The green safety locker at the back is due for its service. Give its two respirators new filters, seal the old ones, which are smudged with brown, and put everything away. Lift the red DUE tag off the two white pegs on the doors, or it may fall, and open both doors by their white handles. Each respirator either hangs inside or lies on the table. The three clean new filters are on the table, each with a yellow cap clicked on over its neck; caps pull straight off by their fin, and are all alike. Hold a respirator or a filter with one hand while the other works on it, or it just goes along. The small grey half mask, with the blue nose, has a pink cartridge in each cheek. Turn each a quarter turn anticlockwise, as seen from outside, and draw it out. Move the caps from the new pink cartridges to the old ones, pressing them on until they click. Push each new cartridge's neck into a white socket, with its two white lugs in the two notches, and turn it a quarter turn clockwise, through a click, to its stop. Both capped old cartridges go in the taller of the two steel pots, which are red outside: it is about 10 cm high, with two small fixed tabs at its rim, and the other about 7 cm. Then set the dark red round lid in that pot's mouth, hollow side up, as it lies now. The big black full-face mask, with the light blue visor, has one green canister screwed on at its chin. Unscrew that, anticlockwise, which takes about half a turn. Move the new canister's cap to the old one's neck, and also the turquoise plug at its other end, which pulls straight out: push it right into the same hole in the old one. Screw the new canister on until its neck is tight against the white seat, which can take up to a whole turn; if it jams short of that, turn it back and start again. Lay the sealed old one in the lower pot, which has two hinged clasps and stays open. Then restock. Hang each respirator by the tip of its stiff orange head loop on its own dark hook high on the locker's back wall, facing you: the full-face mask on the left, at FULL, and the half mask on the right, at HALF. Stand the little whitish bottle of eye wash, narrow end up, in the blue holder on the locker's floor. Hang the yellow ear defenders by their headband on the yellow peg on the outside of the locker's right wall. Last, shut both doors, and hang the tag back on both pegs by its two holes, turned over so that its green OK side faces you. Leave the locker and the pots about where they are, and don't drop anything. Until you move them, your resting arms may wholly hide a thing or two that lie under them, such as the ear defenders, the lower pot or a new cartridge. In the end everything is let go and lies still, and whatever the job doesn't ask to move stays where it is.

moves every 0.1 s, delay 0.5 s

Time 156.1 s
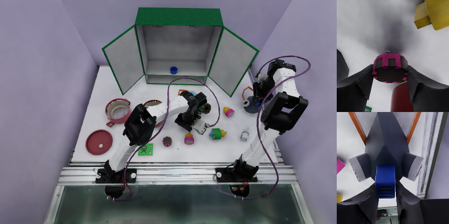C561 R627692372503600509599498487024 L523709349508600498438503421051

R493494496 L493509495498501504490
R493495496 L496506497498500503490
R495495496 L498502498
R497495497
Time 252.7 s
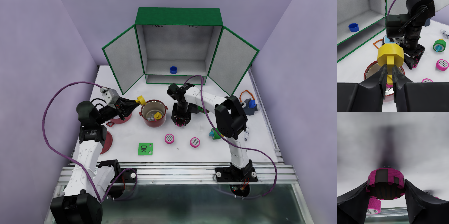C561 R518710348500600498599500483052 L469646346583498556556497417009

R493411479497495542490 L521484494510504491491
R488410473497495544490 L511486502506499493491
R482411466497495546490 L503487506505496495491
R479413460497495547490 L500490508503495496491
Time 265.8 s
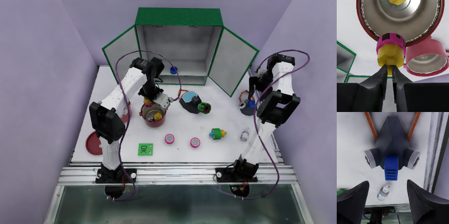C561 R625689378497600505598503483061 L475674367503600503440504420009

R499496496 L499501497
R499496498
R500496499
R500497500
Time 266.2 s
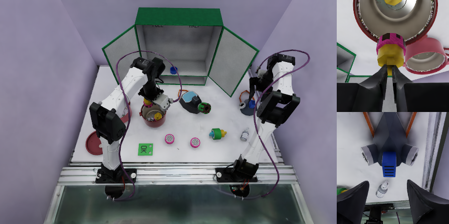C561 R626689377499600503599502483061 L475673365501600501438502422009

R500497500
R500497501
R500497501
R500497501
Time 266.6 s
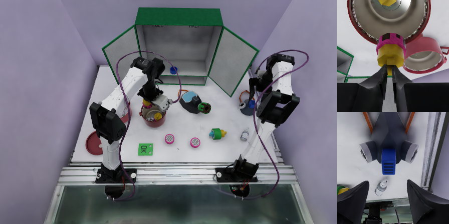C561 R626689375500600500599500484061 L474673363500600499437499422009

R500497501
R500497501
R500497501
R500498501
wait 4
L500502499
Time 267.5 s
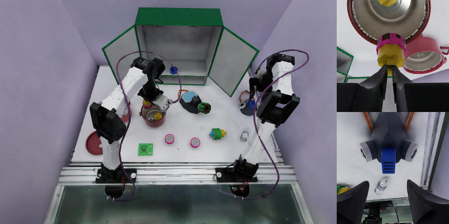C561 R626688375500600501599500484061 L475673363500600499437499422009

L500504498
L501510496
L502516494
L502521494
L503520495502500498491
L503518498504500497491
L502517500505499496491
L503516502505499496491
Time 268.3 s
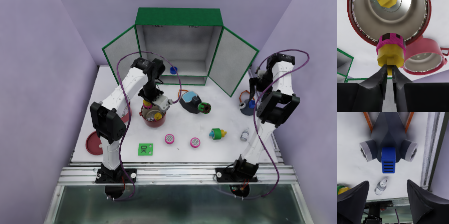C561 R626688375500600501599500484061 L475675363499600498437498422009

L503518503505499497491
R501504498 L502519503505499497491
R503508496500502501500 L501521502505499498491
R502516493 L501520502505499498491
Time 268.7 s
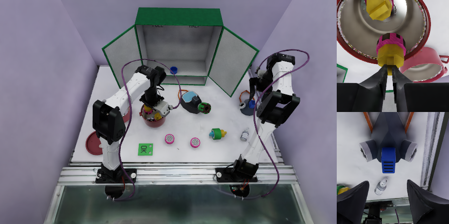C561 R626688375500600501599500484061 L474685361498600494437494423009

R502524492498503502500 L501517503505499497491
R502522494499502501500 L501508504505499497491
R503523498 L501505503504499498491
R503521498 L501502502504499498491
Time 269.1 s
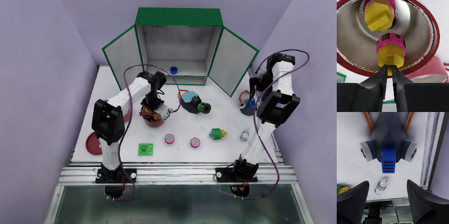C561 R626688375500600501599500484061 L475692361498600494436495423009

R503519497500503501500 L499504499
R504517498 L498505498
R503516497 L498503498
R503517496 L499501499
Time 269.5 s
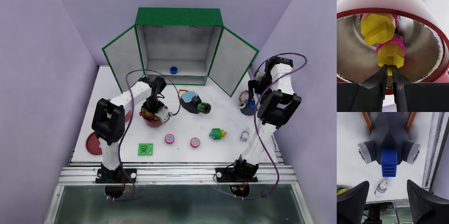C561 R625692374500600500599500484061 L475700361499600496436496423009

R502518495498503502500 L498502498
R502515495499503501500 L498501498
R502513495499502501500 L497502497
R502513494498503502500 L497503497
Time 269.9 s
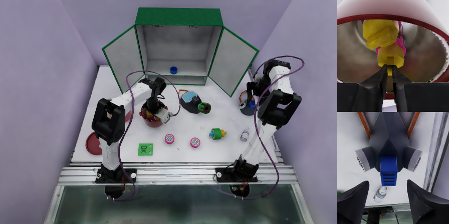C561 R625696374500600501599500484061 L476702362500600497436498423009

R502510495499503501500 L497503497
R502508495499503501500 L497503497
R502508494498503502500 L497503497
R501507493498502502500 L497503497
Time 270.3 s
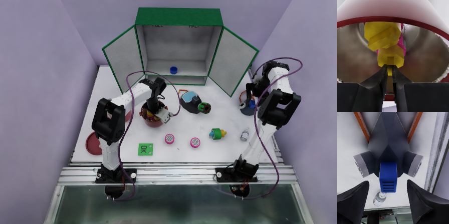C561 R625699374500600501599500484061 L476703362501600498436499423009

R501507493498503502500 L498503497
R501507494498502502500 L498502497
R500504496 L498502498
R500502499 L498502498
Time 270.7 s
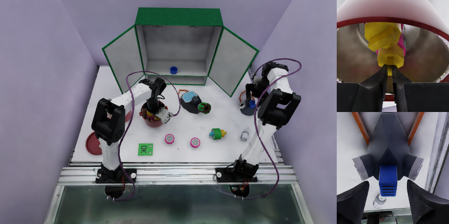C561 R625700375500600502599500484061 L476703362501600498436499423009

R498502500 L498502498
R498501500 L498502498
L498502498
L498502498
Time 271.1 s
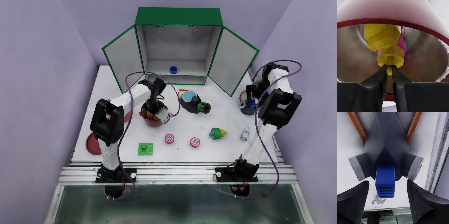C561 R626701373500600500598500483061 L476703362502600500437501423009

L498502498
L498502498499500501514
L498502498499500501513
L498502498499500501512
